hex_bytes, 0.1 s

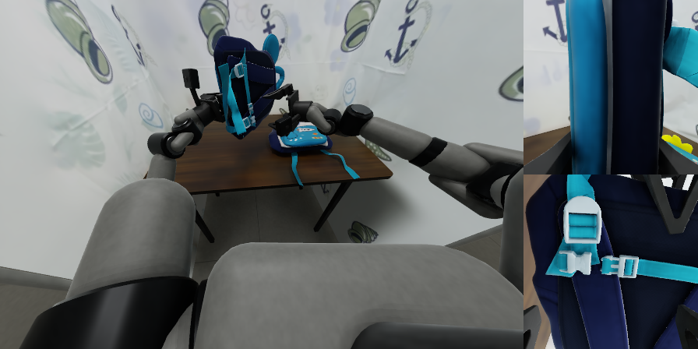R 26 206 484, -85 20 48, -21 -98 3, 89. L -104 169 511, 60 -21 77, 75 -16 -64, 44. Base. Camera 426, 0 72 69, 100 0 0

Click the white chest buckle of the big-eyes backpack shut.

80080080080080080001C800800800800800800FF9800800800
